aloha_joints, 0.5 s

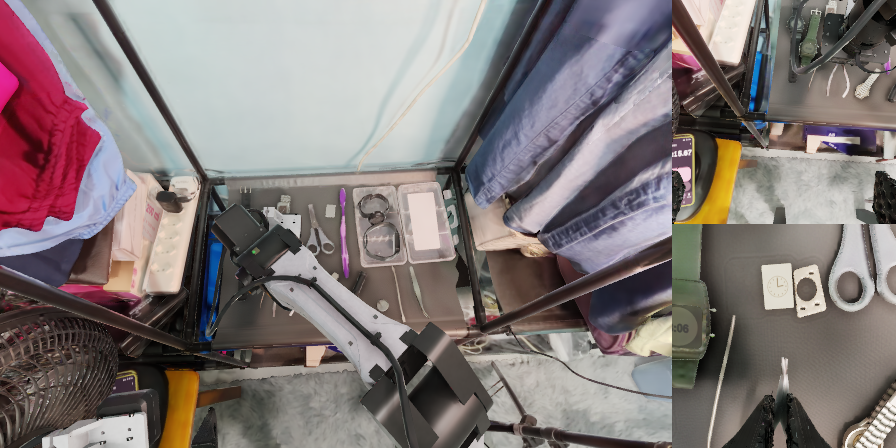R joints 39 123 100 -54 12 44, 384 72 55, 29 -3 -96, -13 -99 0, 9. L joints -10 40 76 -83 -7 -8, 149 185 300, 69 0 -73, 0 -100 0, 94. Camera 152 8 754, 41 -5 -91, -11 -99 0
[-0.176, 0.699, 1.334, -1.448, -0.114, -0.135, 1.00, 0.674, 2.153, 1.740, -0.941, 0.211, 0.768, 0.09]

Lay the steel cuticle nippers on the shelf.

[-0.176, 0.699, 1.334, -1.448, -0.114, -0.135, 1.00, 0.682, 2.233, 1.725, -0.919, 0.244, 0.790, 0.00]
